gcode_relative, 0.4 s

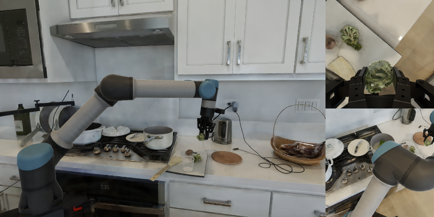R 757 -160 198, -14 3 -99, -19 -98 0, 39. Camera 52 -829 512, 54 82 -17, 84 -55 -1

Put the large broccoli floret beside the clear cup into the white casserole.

G91 G1 X0.1 Y0.4 Z0.2 A0.0 B0.0 C0.0 S38.7
